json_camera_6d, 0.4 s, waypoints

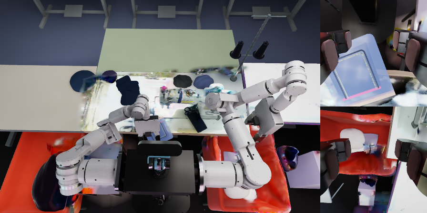R 524 150 1113, 2 48 87, 0 -88 48, 101. L -70 265 1377, 6 69 72, -100 6 3, 99. Camera 1393, -1 -46 -89
{"right": {"position": [0.524, 0.150, 1.113], "rotation": [-1.000, 0.010, 0.017, 0.000, -0.875, 0.484], "gripper": 0.101}, "left": {"position": [-0.070, 0.265, 1.377], "rotation": [0.024, 0.724, -0.689, -0.998, 0.060, 0.028], "gripper": 0.099}}

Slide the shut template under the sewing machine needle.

{"right": {"position": [0.524, 0.151, 1.113], "rotation": [-1.000, 0.011, 0.016, -0.002, -0.875, 0.485], "gripper": 0.101}, "left": {"position": [-0.064, 0.270, 1.378], "rotation": [-0.077, 0.756, -0.649, -0.997, -0.045, 0.067], "gripper": 0.101}}
